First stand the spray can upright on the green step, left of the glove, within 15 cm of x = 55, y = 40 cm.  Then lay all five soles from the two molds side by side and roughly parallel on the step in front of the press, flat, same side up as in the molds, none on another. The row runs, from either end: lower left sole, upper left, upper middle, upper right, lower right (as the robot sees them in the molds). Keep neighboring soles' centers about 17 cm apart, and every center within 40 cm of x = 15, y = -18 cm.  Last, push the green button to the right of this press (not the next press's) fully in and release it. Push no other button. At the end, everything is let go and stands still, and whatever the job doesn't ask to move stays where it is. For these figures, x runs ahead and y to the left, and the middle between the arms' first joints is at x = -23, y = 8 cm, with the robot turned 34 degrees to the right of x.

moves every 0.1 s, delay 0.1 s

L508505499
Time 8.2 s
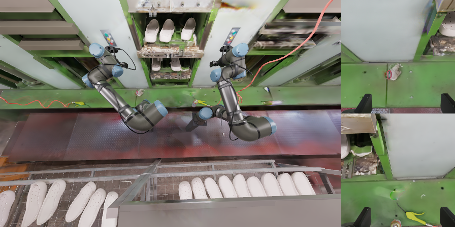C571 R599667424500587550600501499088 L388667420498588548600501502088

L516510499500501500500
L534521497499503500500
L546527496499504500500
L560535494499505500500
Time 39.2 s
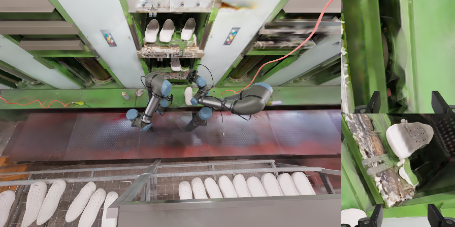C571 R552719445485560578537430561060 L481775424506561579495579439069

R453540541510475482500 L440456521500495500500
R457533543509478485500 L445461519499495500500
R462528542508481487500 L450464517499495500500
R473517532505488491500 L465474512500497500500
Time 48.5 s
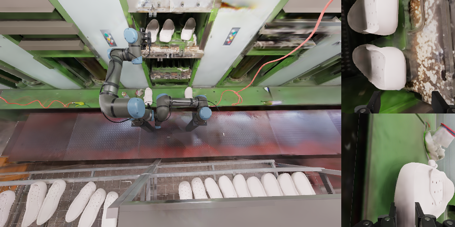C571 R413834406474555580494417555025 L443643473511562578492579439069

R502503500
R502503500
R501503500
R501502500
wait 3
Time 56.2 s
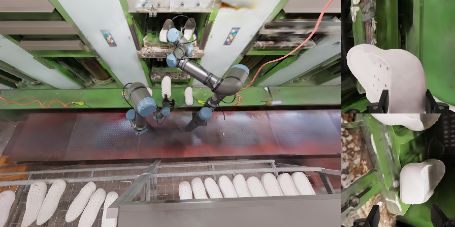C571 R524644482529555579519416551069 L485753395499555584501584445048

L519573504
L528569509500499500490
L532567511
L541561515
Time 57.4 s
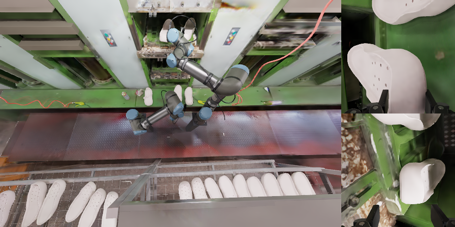C571 R524644482529555579519416551069 L528817411498555584501584445048

L510541507496500500490
L501533503496499500490
L500526502
L499516500498500501490
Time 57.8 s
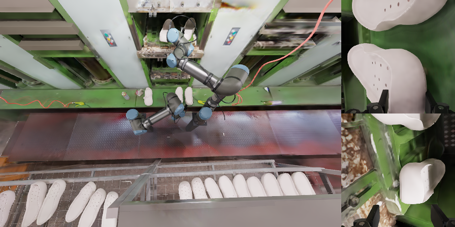C571 R524644482529555579519416551069 L533831414498558581502581442048

L499512500
L500507500
L499507500499500500490
L499505499
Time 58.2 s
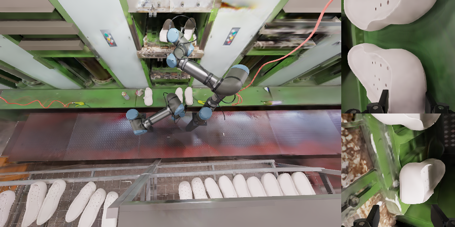C571 R524644482529555579519416551069 L533835414498559580501580441048

L499503499
L499501499
hold
hold
R503501508 L499501500500500500515
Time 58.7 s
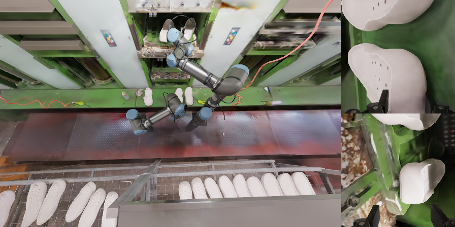C571 R524644482529555579519416551069 L532836414498560580501580440048

R506503517 L499500500500500500515
R512508533501501500500 L499500500500500500515
R515511542 L499500500500500500508
R516516543 L500494493
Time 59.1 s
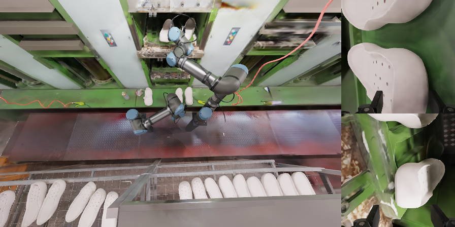C571 R527646489529554579519416551069 L532836414498560580501580440063

R513518538 L501488485
R509516526 L498477478
R506512519 L496470477
R503507511 L485457487499500500500
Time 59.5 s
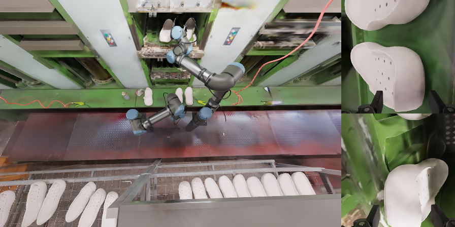C571 R532651502529554579519416551069 L532831408498560580501580440063

R502507509 L477449497
R501504505 L464442509
R500502502 L457441513499500500500
R499501501499500500460 L449443517
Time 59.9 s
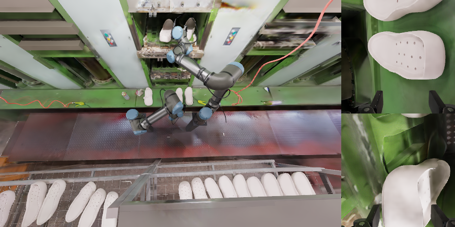C571 R533653504529554579519416551069 L522813408498561579501579439063

R499501501500500500460 L447446519
R499501501500500500460 L444451521
R499501500500500500460 L443452523
R499500500500500500460 L442453523500500499505
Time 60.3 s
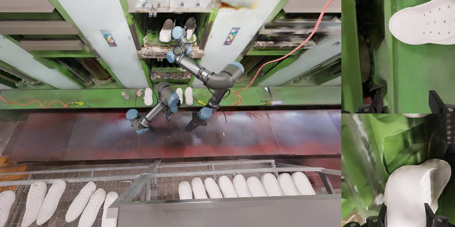C571 R533653505529554579519416551047 L502794415498561579501579439063

R499500500500500500460 L442453523500500499505
R498493498502500499460 L442453522500501500506
R498485494504500498490 L442453523
R497479492505500498490 L442453523
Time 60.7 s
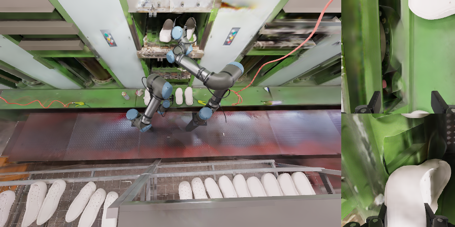C571 R533652504530553579519415550047 L481777423498562579501579438068

R498478492505500498490 L442453523
R499487495503500499490 L446457521
R500493497 L451461519
L465472513
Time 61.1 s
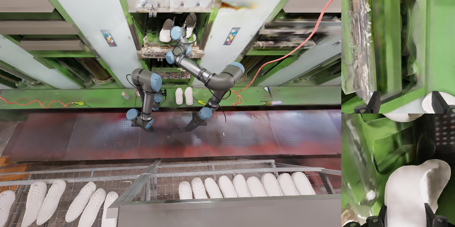C571 R532647502531549582517413546047 L460761431498562579501579438069

L476480509
L490491504
L495496502
hold
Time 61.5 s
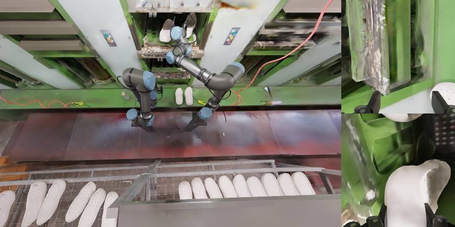C571 R532646502531548582517413545047 L452754434498562579501579438069

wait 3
R497499492
R494498483
R487497463
R483496450501499500490
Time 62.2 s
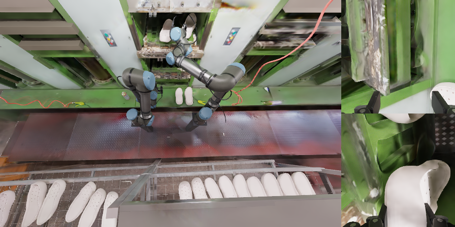C571 R530646498531549582517413545047 L452754434499562579501579438069

R478495436
R478495432501497500490
R477495427500496500490 L499491501
R478496427500495500490 L497481501500501500500
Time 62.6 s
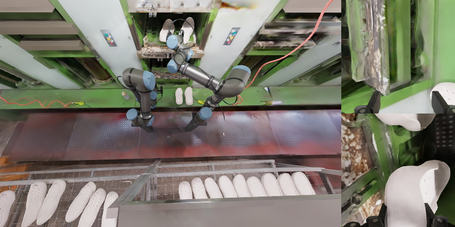C571 R523644475529548583516412545047 L452754434499562579501579438069

R478497426500494500490 L494460503500503500500
R479498426501493500490 L492447504500504500500
R480498426501492500490 L490431505500505499500
R480498426500492500490 L489426505500505500500
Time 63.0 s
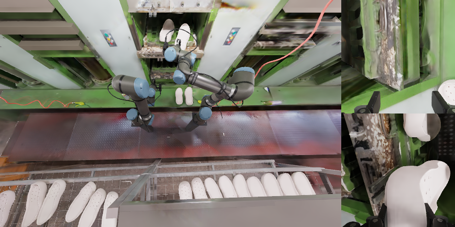C571 R515643448522548585512412546047 L450739435501562579498579438069

R480502427500492500490 L490421507500505500500
R479505426500492500490 L491421508500505500500
R480516429500492500490 L495422511500505500500
R480525431500492500490 L498422514501505500500
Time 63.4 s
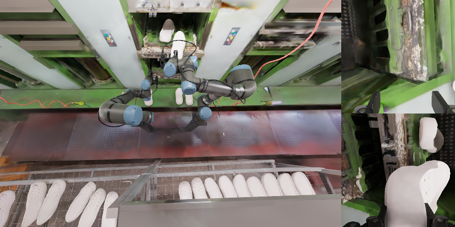C571 R507644421513547587507412547047 L446711437507562578495578438069

R484543442500493500490 L505424519501505500500
R485553450500494500490 L509425522500505500500
R490566465500495500490 L516429526500505500500
R491570474500496500490 L521431529500505500500
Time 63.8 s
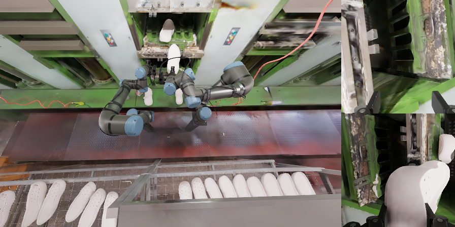C571 R501660400506547588503412547047 L448684444512562578491579439069

R496576486 L529437534500504500500
R497576492 L533439538500504500500
R498577496500499500490 L539446541500503500500
R497577496 L541449543500503500500
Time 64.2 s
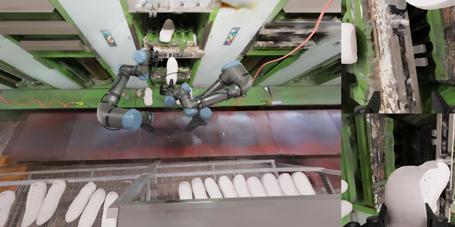C571 R499687395503547588502412547047 L458660457516561577487579440069

R498577496 L542459541499503500500
R498577496500499499490 L539465538
R498577496 L530477528
R498577496500498499490 L521484520500501500500
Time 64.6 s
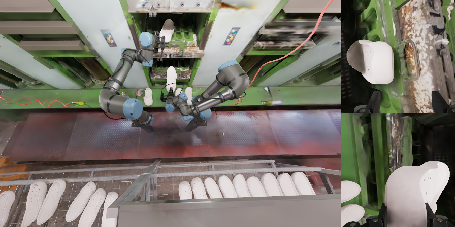C571 R498715393502548588502412547047 L473645471518562576485579440069

R498577497 L509494509
R498577497 L504497504
R496577498500499500490
R494577498
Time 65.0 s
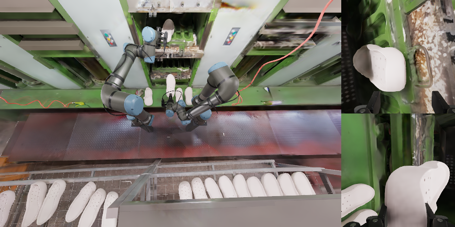C571 R497743392501548588501412548047 L476642475519562576485579440069

R488575502500498499490
R483574504
R475572509
R470570511
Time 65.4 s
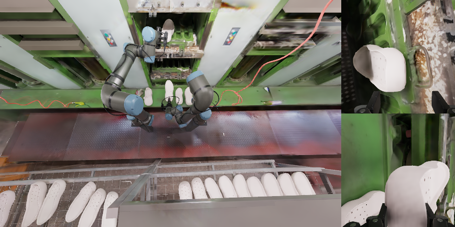C571 R492771393499548588500412548047 L477642475519562576485579440069

R461564516
R457560518
R451555521
R449553523
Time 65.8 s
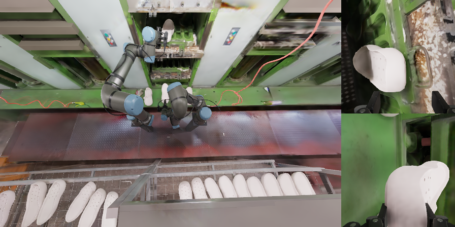C571 R478794398499548588500412548047 L477642475519562576485579440069

R446550524
R446550524
R454548521
R462548519499499500490
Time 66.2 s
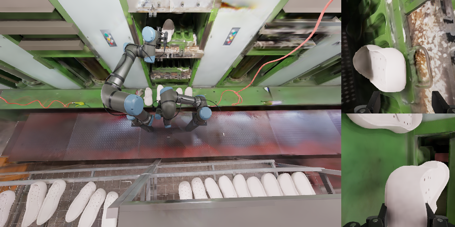C571 R458812406499548588500412548047 L477642475519562576485579440069

R478545513497499500490
R489543509496500500490
R499534504496500499490
R500527503
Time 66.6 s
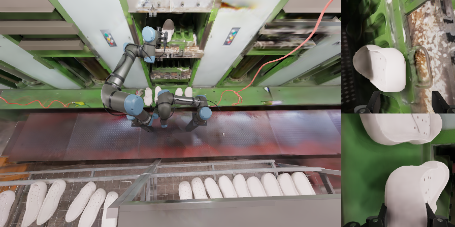C571 R450828410498551586500414551047 L477642475519562576485579440069

R501517502498500499490
R501513501
R501508501
R501508501499500500490
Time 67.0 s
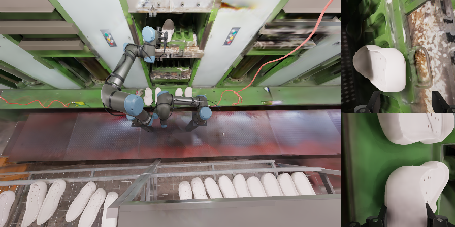C571 R450834411499553585499415553047 L477642475519562576485579440069

R501505501
R501504501
R501502500
R501502500
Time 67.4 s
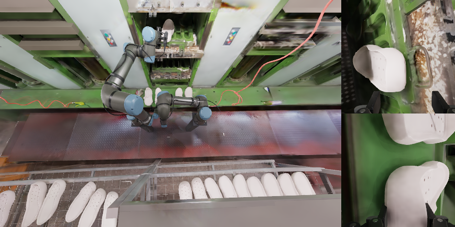C571 R450835411498553585499415553047 L477642475519562576485579440069

R502502500
R502502501
R501501500
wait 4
R500500500500500500515 L502503508
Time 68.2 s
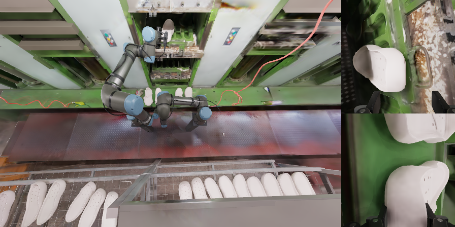C571 R450835411499553585499415553047 L477642475519562576485579440069

R500500500500500500515 L504506516
R500500500500500500515 L507512532
R500500500500500500510 L509515541
R500495493 L509520544
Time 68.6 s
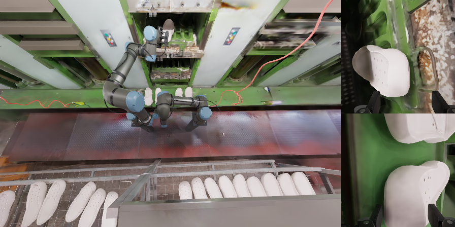C571 R450835411499553585499415553062 L478645482519562576485579440069

R500491486 L509521540
R502481478 L506519529
R504475476499500500500 L505515521
R513463485497500500500 L503510513
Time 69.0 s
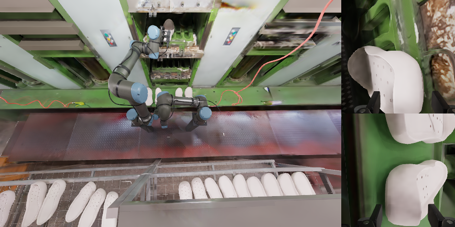C571 R451831406499553584499416553062 L481652495519562576485578440069

R519456496495500500500 L503508511
R531447507494500500500 L501504506
R537443511494500500500 L500502502
R546445517495500500500 L500499500500500500460
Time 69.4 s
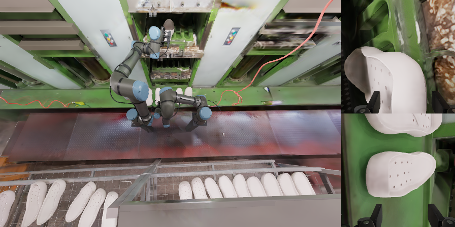C571 R459815404499558581499419558062 L482655498519562576485578440069

R549449519497500500500 L500499500500500500460
R554454522 L500500500500500500460
R555456523 L500500500500500500460
R557458524 L500500500500500500460
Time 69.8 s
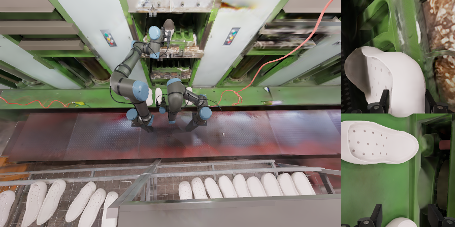C571 R477797411499561579499421561062 L482655498519562576485578440046

R556457524 L500500500500500500460
R557457524500500501505 L499493497502500499460
R556457524500500501505 L498485494504500499490
R557458524500500500506 L498479492506500499490
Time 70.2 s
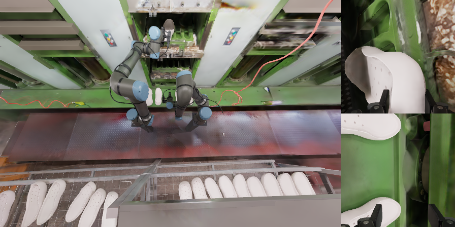C571 R498782420499561579499421561064 L482654498519561577485579441046

R557458524 L498479492506500499490
R557459524 L499487495504500499490
R557459524 L499494497
R551462522
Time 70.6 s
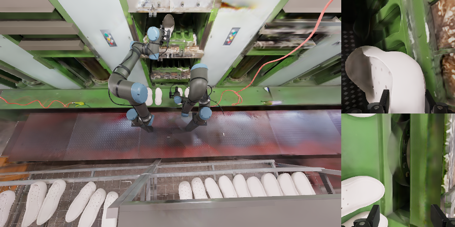C571 R519766428499562579499421561068 L482648496520556580486583446046

R547466520
R533476513
R524483509
R510492504
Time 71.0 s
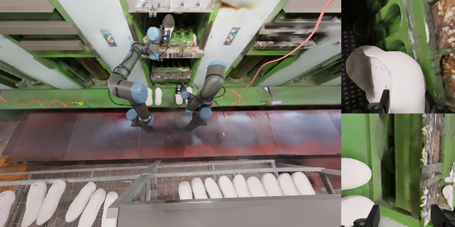C571 R534755435499561579499421561068 L482648496520556580486583446046

R505497502
hold
hold
R503492501500502503500 L498497491
R505484502500503505500 L496494483
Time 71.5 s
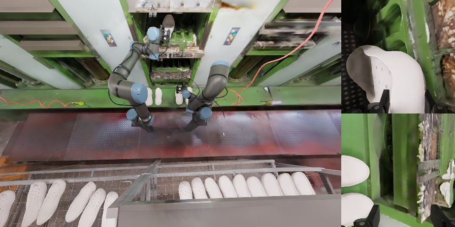C571 R536754436499561579499421561068 L481648495520556580486583446046

R511465505501506510494 L493488463
R514453506502509513494 L492484450
R520438508502512518486 L492483433501499500490
R523433509502513519492 L494485428
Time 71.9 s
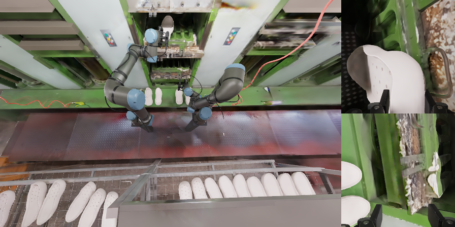C571 R540741437498560580514421560062 L479643482520556581487583446046

R527430511502513520485 L499490424501497500490
R529432511502513520493 L502493424501496500490
R532434512501512520485 L508500423500495500490
R534435512501512520493 L511503423500495500490
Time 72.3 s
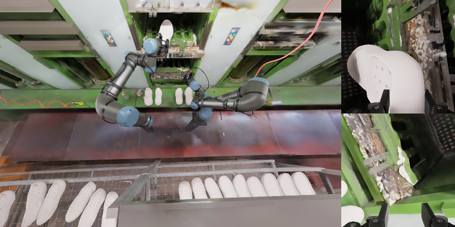C571 R550716441496558582543427553046 L478640454517554582489584447046

R537437513502512519486 L514508425500494500490
R540438513502513519493 L514510425500493500490
R543441514502512518487 L514520428500494500490
R545442514501512518494 L514527430500494500490
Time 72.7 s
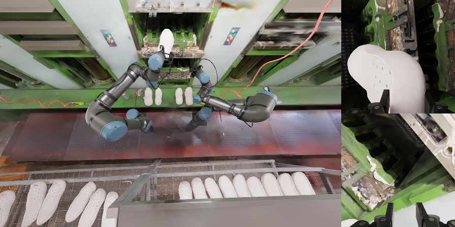C571 R563693446495555584567440543032 L483642427511554583493584446046

R548446515502511518489 L512543440500495500490
R550446515502512518494 L511552446500496500490
R553450516502511517490 L507565461500497501490
R554451516501511516495 L506569470
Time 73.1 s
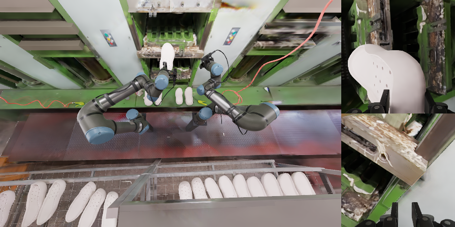C571 R580673451495552586584456531021 L487658405506554584497584446046

R557455517501510515491 L504575484
R558457517501510515500 L503577489500499500490
R560461518501509514492 L502578495
R562462518501509514500 L501578495
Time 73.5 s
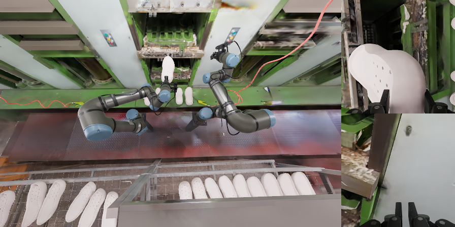C571 R601657457496549587594474519012 L489685398504554584497584446045

R562464518501509513492 L501577497
R563464518501509514500 L501578496
R556468516501508512494 L502578496
R551471514501507511500 L501578496
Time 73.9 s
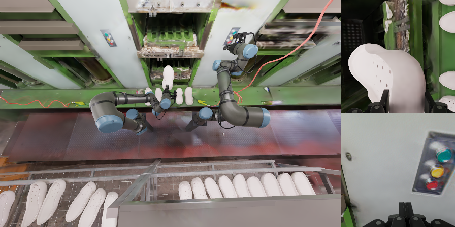C571 R623643464498548588599490508003 L489713397504554584498584446045

R536480510500505508500 L501578496
R526486507500504506500 L501578496
R511494503500502502500 L501579497
R505498501 L501578498
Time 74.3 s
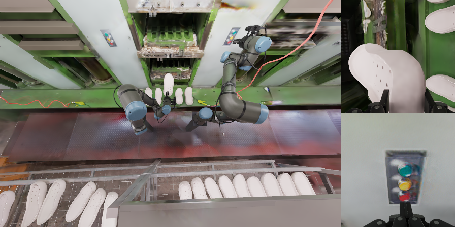C571 R636636467498547588600500502001 L490741396504554584498584446045

L500579500500499501490
L501578502
L500578507
L500577511
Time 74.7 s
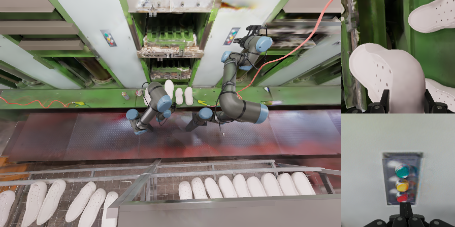C571 R637636467499547588600500501001 L490770396503554584498584446045

L500577518
L500576522
L499574527
L499572529
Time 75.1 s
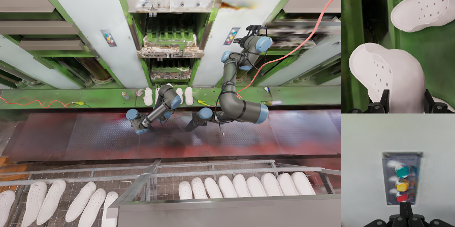C571 R637636467499547588600500501001 L490797403503554584498584446045

L499566527499500500490
L499561522498500500490
L499552514497500500490
L499546509496500501490
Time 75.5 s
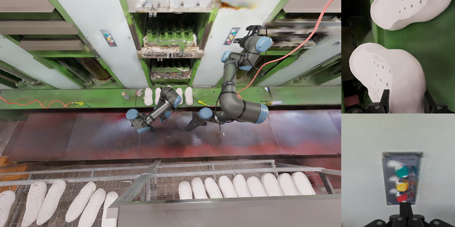C571 R637636467499547588600500501001 L490820412503555583498583445045

L499534504496500501490
L499527502497500501490
L499518500
L500513500498500500490
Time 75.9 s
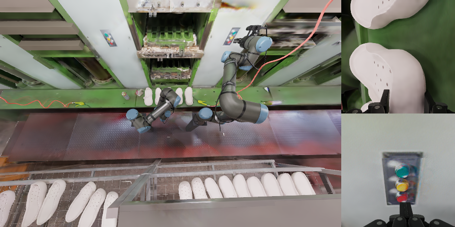C571 R637636467499547588600500501001 L490832414503558581498581442045

L500509500
L500508500
L500505500
L499504499
